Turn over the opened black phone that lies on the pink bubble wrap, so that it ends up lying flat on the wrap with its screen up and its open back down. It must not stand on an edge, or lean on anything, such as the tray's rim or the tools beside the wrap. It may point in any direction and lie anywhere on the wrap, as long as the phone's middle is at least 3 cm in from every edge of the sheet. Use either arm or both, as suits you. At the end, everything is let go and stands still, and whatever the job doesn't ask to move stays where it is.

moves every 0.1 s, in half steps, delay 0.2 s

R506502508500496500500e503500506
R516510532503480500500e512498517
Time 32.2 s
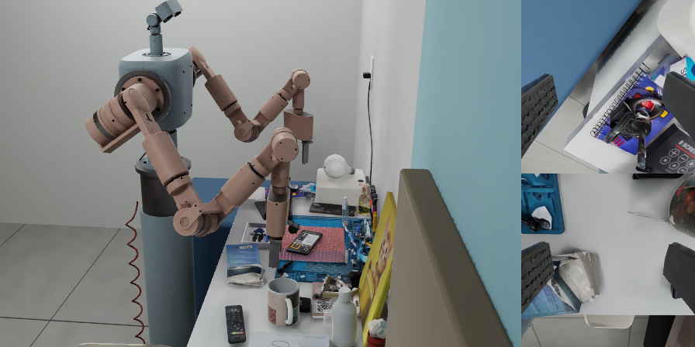C520 R509695606496600500489500401082e465660591 L537695812502600501556499417082e489661795

R536518567507462501500e522494535
R549524596510448501500e534488551
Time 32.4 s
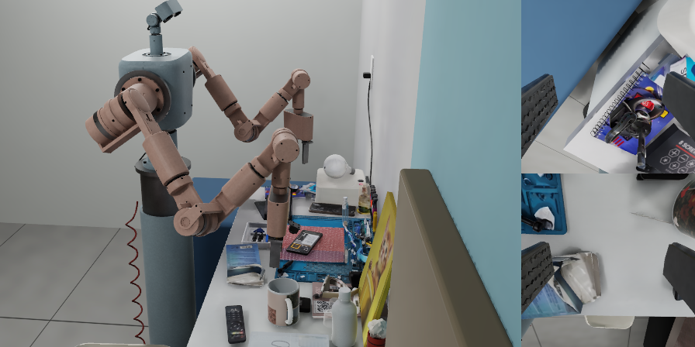C520 R510696608496600501492501400082e465660593 L537695812502600501556500417082e489661795

R556526621508436500500e539484564
R556526638506428497500e543478574
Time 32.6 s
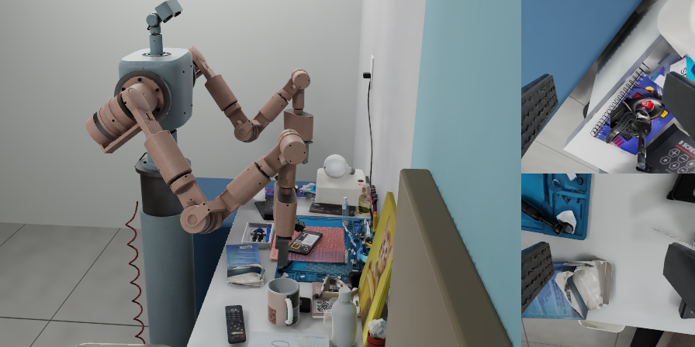C520 R515699617495600504509505400082e468660597 L537695812502600501556500417082e489661795

R552528646504424496500e542472578
R545526642503424494500e539468578
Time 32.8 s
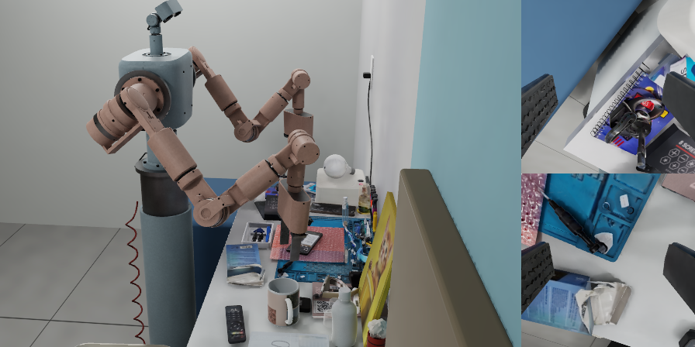C520 R521702631494600507534508406082e472658604 L537695812502600501556500417082e489661795

R538522632498428493500e536464575
R529522615494434492500e530464570
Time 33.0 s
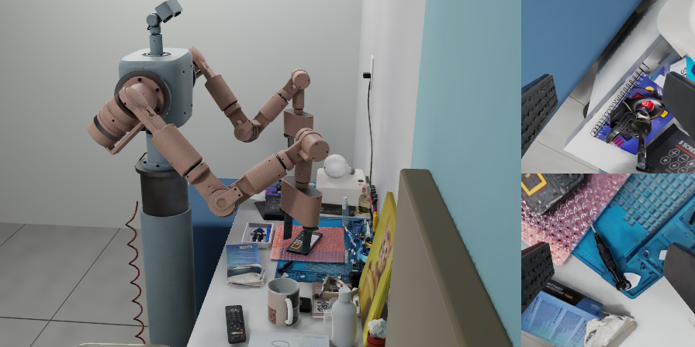C520 R527705646495600507559509420082e477655612 L537695812502600501556500417082e489661795

R522518590491444492500e521468559
R515514563491458495500e517474546
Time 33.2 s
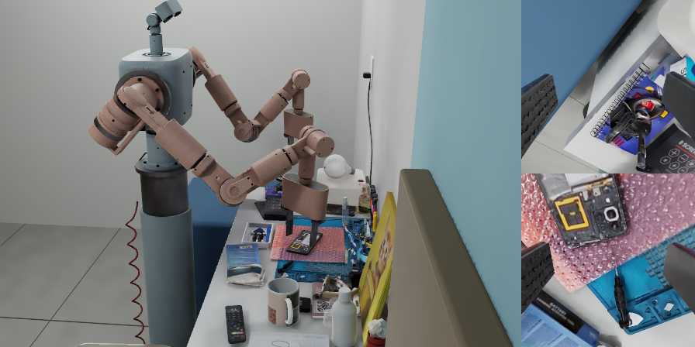C520 R530707660496600506578507438082e480651620 L537695812502600501556500417082e489661795

R509508534494476497500e509484525
R502502510499492499500e503494508
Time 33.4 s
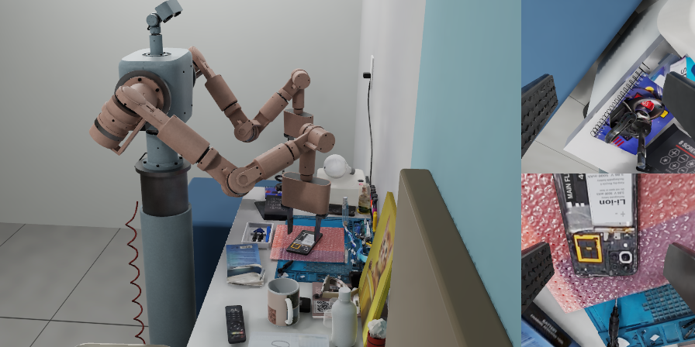C520 R533709669498600503589503454082e482648625 L537695812502600501556500417082e489661795

hold
R498502493
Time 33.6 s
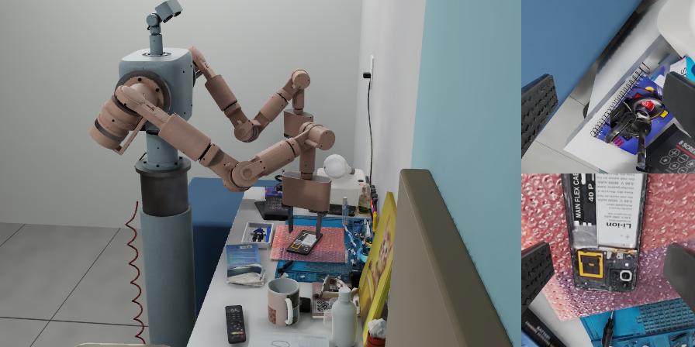C520 R534709672499600502592502460082e483647628 L537695812502600501556500417082e489661795

R498502493
R498502493
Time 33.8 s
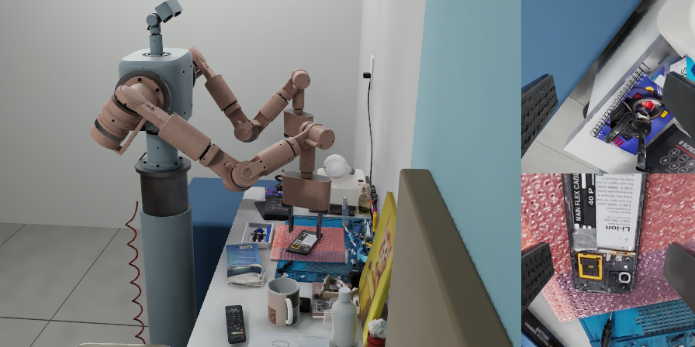C520 R534709673500600502592501460082e483647628 L537695812502600501556500417082e489661795

R498502496
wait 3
R497512500 L501498487494516500500
R493522502 L502496474490530502500
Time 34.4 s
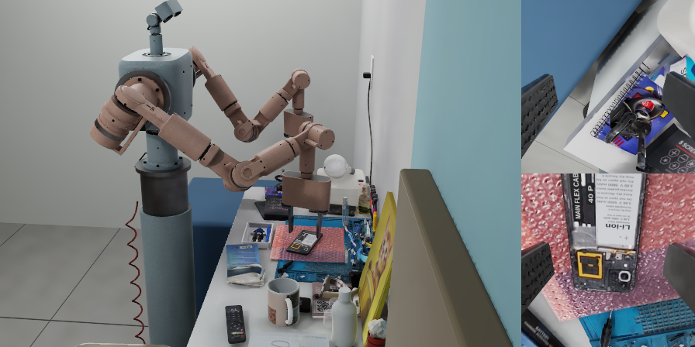C520 R534709672500600502592501460082e483647628 L537695812502600501556500417082e489661795

R494514500 L501498484494518500500
R496516499 L501496484493520499500
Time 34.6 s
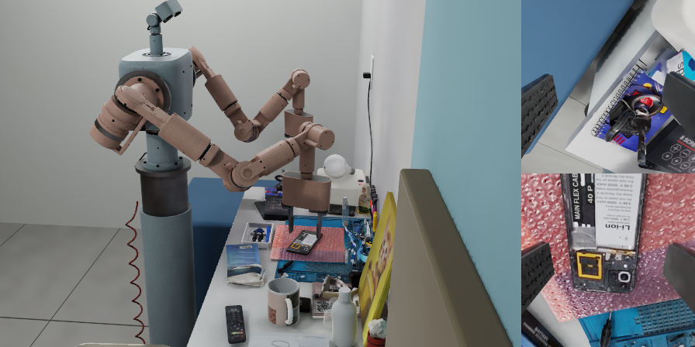C520 R534710672500600502592501461082e483647628 L537695810502600498549497413082e490661795

R497524500497502500500 L501496476490532499500
R497518500 L501498484494520500500
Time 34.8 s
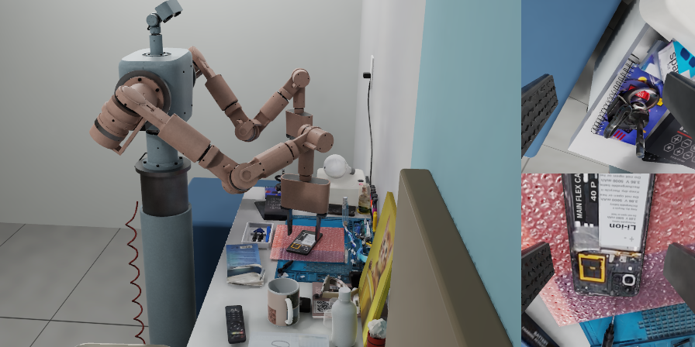C520 R533712672500600502592501461082e482648628 L537695808502600495542495409082e490661795

R499516501 L501496484493518499500
R500522500 L501494476489530497500
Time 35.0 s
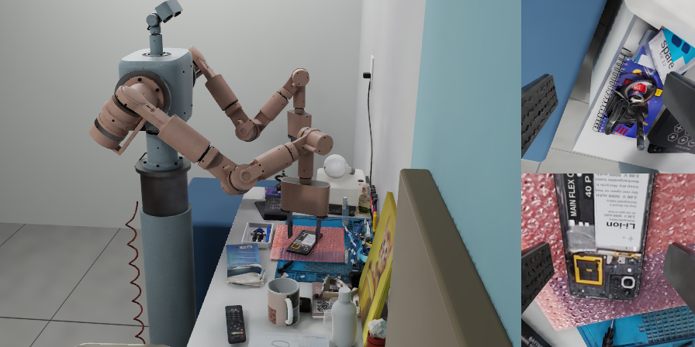C520 R533714672500600500592500460082e482649628 L537694806501600492533492406082e490661796

R500516500 L501496484493520499500
R500514500 L502496483494520497500e503504517
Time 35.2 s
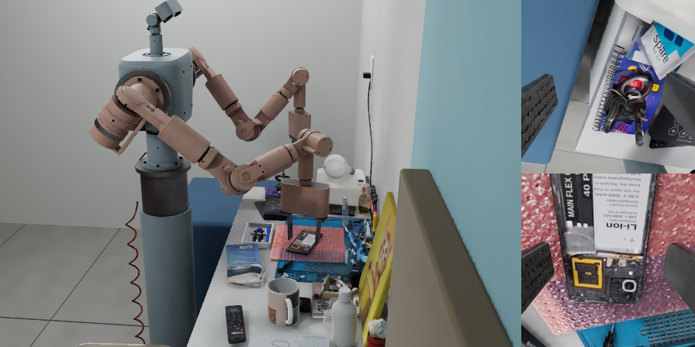C520 R533716672500600500591500460082e481649628 L537694804501599489524489404082e491660796

R500516500 L504494476490530496500e503504520
R497510500 L501496487494520497500
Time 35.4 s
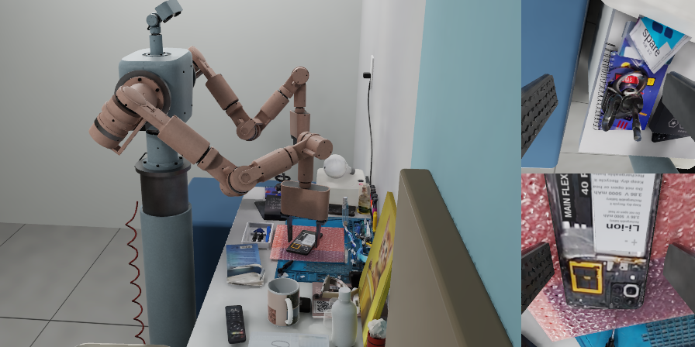C520 R533717672500600500591500459082e481650628 L538693802501599486516486402082e491660797

R499506501 L500496486494518497500
R500506500 L501494476489530495500
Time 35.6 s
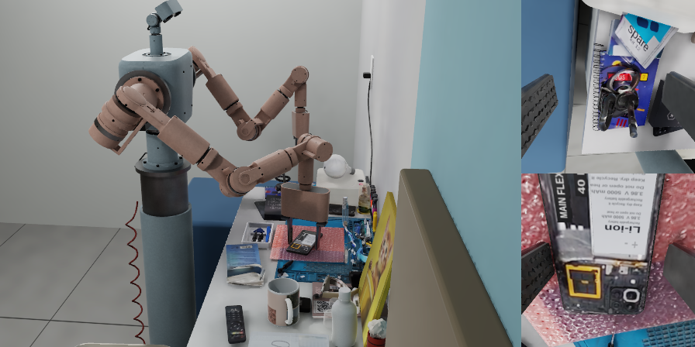C520 R533719672500600500591500459082e481651628 L538693800500598483506483402082e492661799

L501494484491520497500
R500502500500500500495 L501494484493518496500
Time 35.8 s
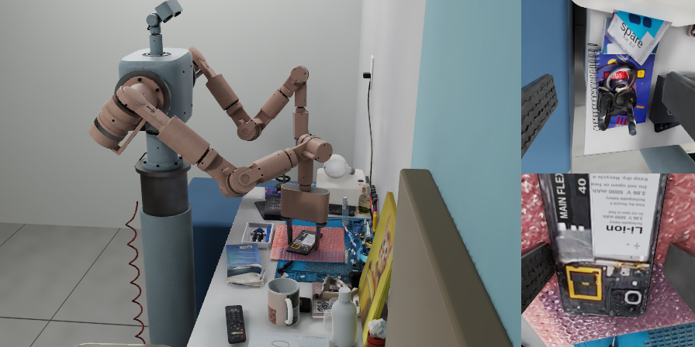C520 R533719672500600500591500459082e480651628 L538692798500598480498480402082e492661799

R500500500500500500495 L502492477490528493500
R499500501500500500489 L501494484493518496500e503504523
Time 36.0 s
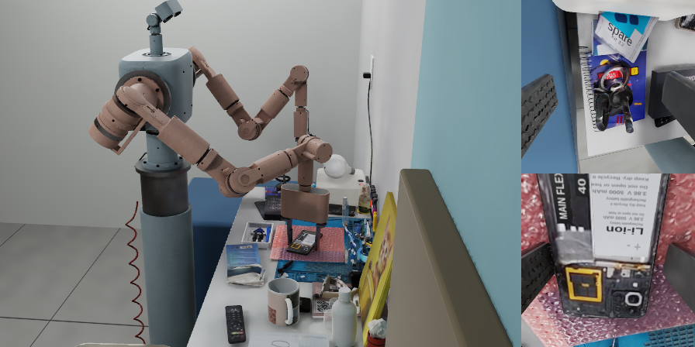C520 R533719672500600500591500459080e480651628 L538692796500597477490477403082e492660800

R500502500500500500489 L501492484493520496500e502504527
R500500500500500500489 L501490479490532490500
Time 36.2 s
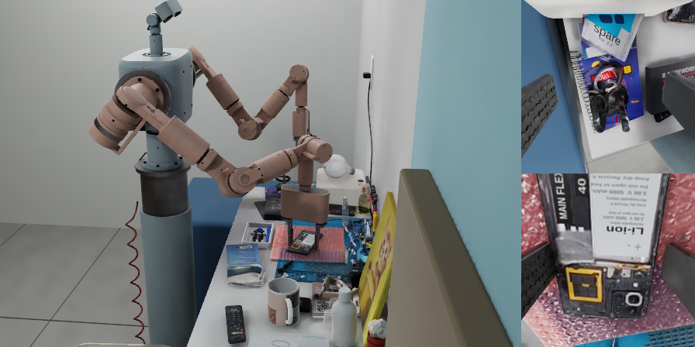C520 R533720672500600500591500459075e480651628 L538691794499596473481474405082e492660801

R500500500500500500489 L501494487494518495500
R500492500500500500495 L501492487493518496500
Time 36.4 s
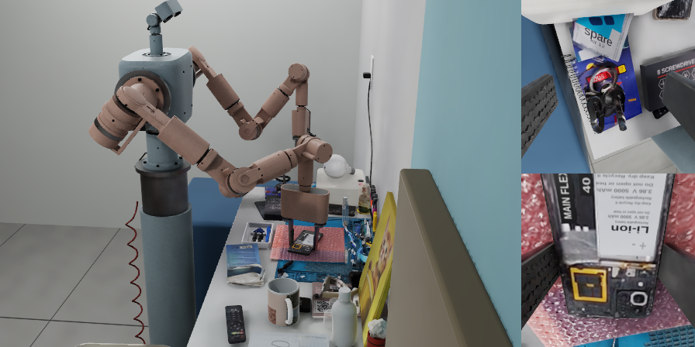C520 R533720672500600500591500459071e480651628 L538690792499596471471471409082e493661803

R500482500500500500495 L501486479488530492500
R500488500500500500495 L502490486493518493500e502502527
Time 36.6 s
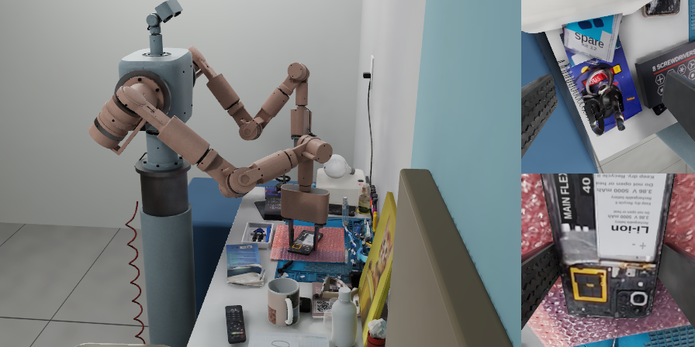C520 R533720672500600500591500459071e480651628 L538689791498595468464470412082e493660804

R500486500500500500505 L503490489493518493500e502504532
R503476500 L500486483488530489500
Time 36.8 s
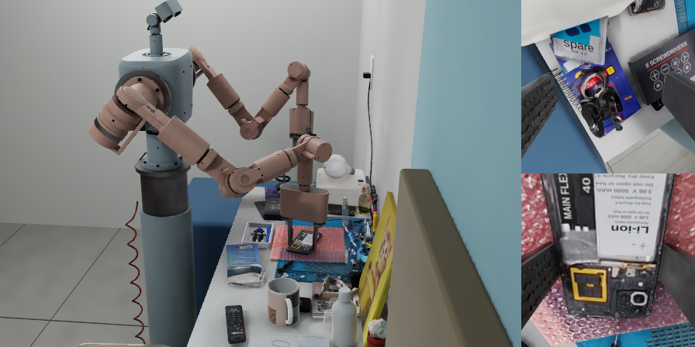C520 R532719671499600500592501460071e480651628 L538688789498594465455468417082e493660805

R503484500 L501490487493518493500
R504486501 L503488489493518493500
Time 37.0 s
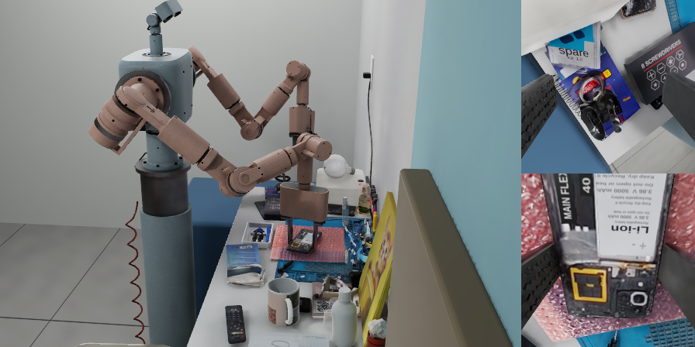C520 R532717671499600499592500460071e481650628 L538686787497592461444466424082e494660809

R504480501 L501482484490528488500e504498534
R503484500 L501486490494516492500e502502535
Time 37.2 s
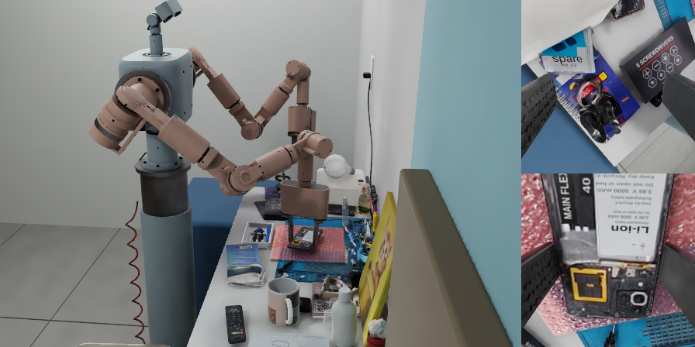C520 R533716671499600499592500460071e481649628 L538686786497591460440466427082e494660810

R504484501 L501486496494516492500
R506480500 L501480490488528486500
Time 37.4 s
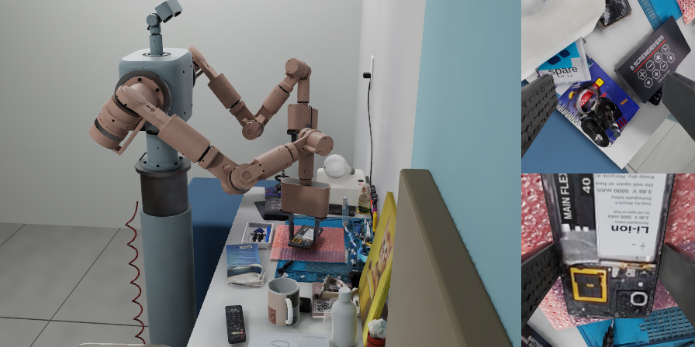C520 R533714671499600499592500460071e482649628 L539684784497590456433466434082e495660812

R504486501 L501486493491518492500
R504486501 L500484497491516492500e504496531
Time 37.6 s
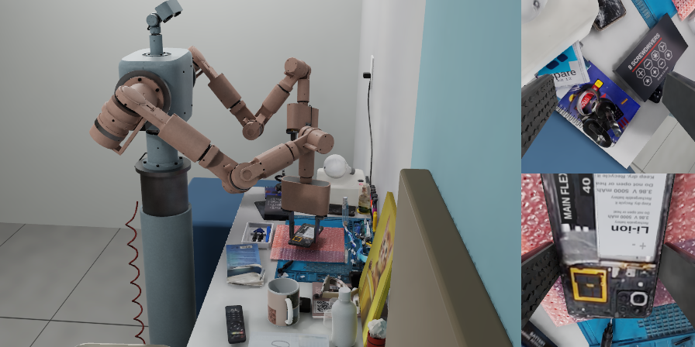C520 R533712671499600499592500460071e482648628 L538682783497589454427467441082e495660815

R504478501 L500474494488526486500e504494542
R503484500 L500484500494516492500
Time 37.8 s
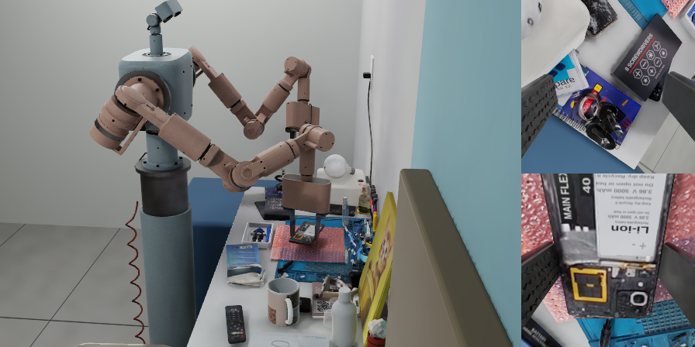C520 R534711671499600499592500460071e483647628 L539681782497587451422467447082e495659817

R501496501 L501496501
hold
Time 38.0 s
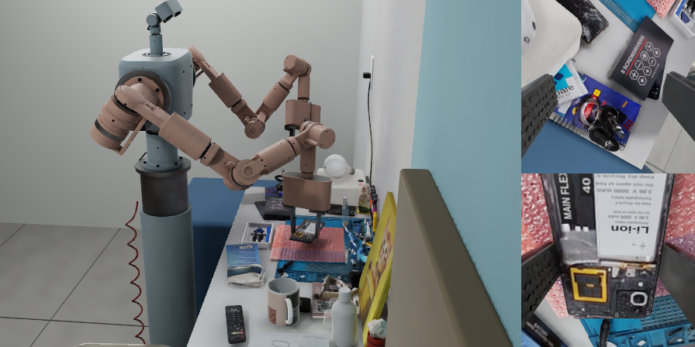C520 R534709671499600499591500460071e483646629 L538678782496585448416469455082e496659820

hold
hold
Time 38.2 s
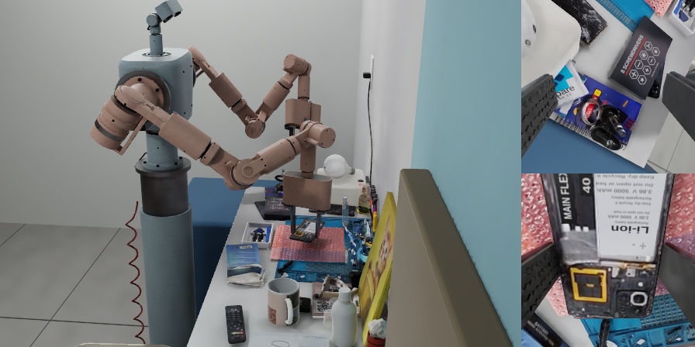C520 R534708671499600499591500460071e484646629 L538678782496585448415469456082e496659821

R492500512506498503500e499504501
R474500542519492509500e495510506
R454498581537484519500e489520514
R435486615554476524500e482528525
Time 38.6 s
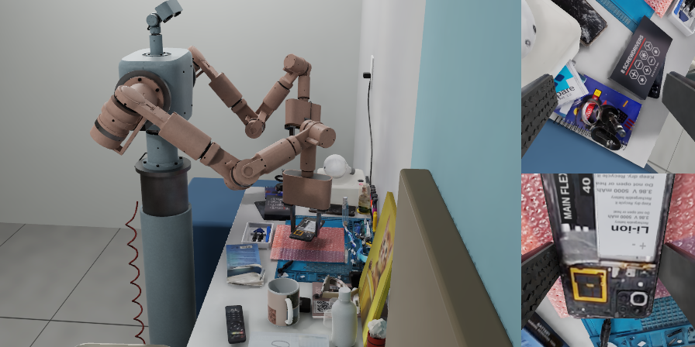C520 R533708673498600503592503461071e483646629 L538678782496585448415469456082e496659821

R429462639570474525500e478534529
R431432649584476524500e473538532
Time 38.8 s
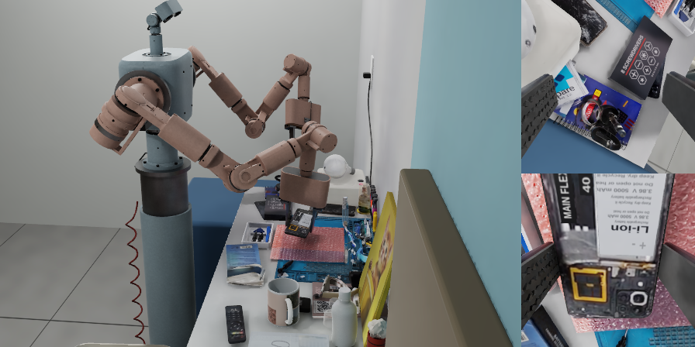C520 R528707683490598519594515470071e482648630 L538678782496585448415469456082e496659821

R445400640597478517500e468542533
R467372617605486508500e463546534
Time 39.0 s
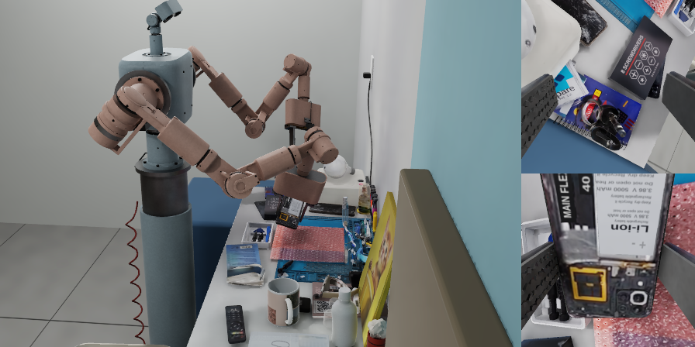C520 R521701699479588543595529487071e480652633 L538678782496585448415469456082e496659821

R492356581606498501500e460544534
R518348539606508493500e460542531
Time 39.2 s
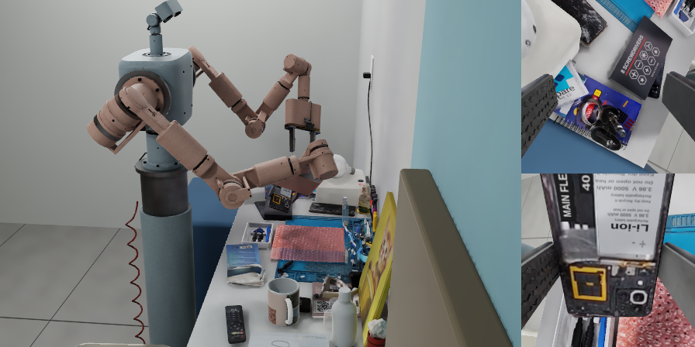C520 R515686716470558576593534511071e475657638 L538678782496585448415469456082e496659821

R538358495600520487500e460538528
R551380458587530486500e461534524
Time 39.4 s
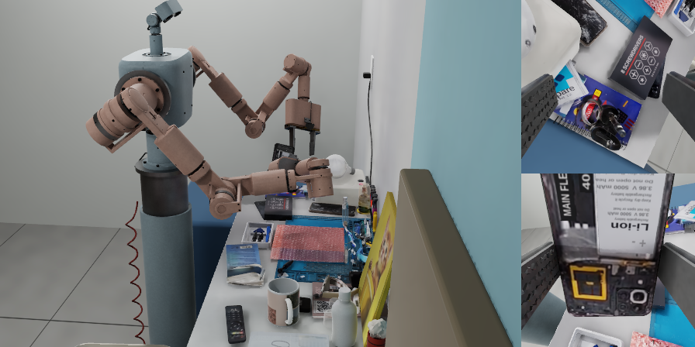C520 R516673720471534590594527520071e472661640 L538678782496585448415469456082e496659821

R553408435575534485500e464530521
R547434426559534487500e471524516
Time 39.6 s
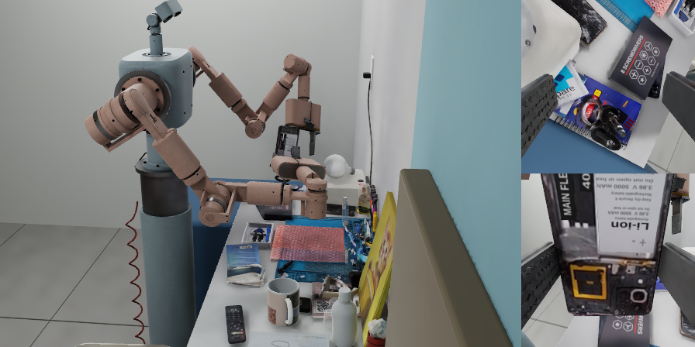C520 R521659718480502598597514519071e469664643 L538678782496585448415469456082e496659821

R535460434542530493500e476518513
R520480458524518495500e485512508
